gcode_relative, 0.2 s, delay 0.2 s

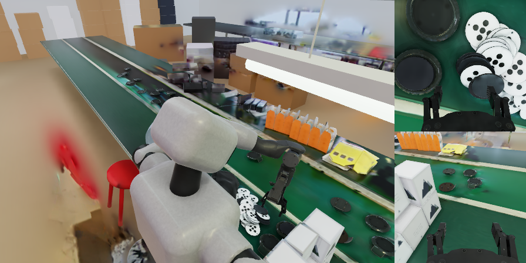R 259 -443 225, 90 34 -28, 35 -94 -1, 72. L 442 8 62, -26 -3 -97, -32 95 6, 71. Camera -211 -349 868, 50 70 -52, 81 -58 0

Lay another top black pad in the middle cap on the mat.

T2 G91 G1 X0.4 Y13.6 Z-4.2 A0.6 B2.0 C1.5 S72.4
